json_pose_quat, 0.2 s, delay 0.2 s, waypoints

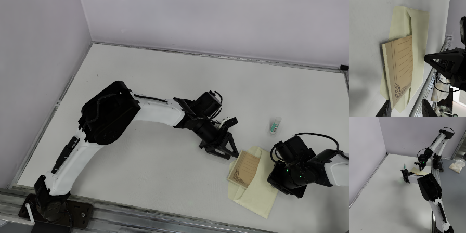R 193 -235 20, 20 19 -96, 34 91 25, 0. L 257 -91 51, -30 -78 -55, -21 -51 84, 37. Camera -215 9 863, 59 10 -80, 16 -99 0
{"right": {"position": [0.193, -0.235, 0.020], "rotation": [0.084, 0.186, 0.973, 0.111], "gripper": 0.000}, "left": {"position": [0.257, -0.091, 0.051], "rotation": [0.467, 0.864, -0.167, -0.086], "gripper": 0.037}}

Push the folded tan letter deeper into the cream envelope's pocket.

{"right": {"position": [0.192, -0.237, 0.016]}, "left": {"position": [0.250, -0.101, 0.031], "rotation": [0.465, 0.867, -0.157, -0.089], "gripper": 0.038}}
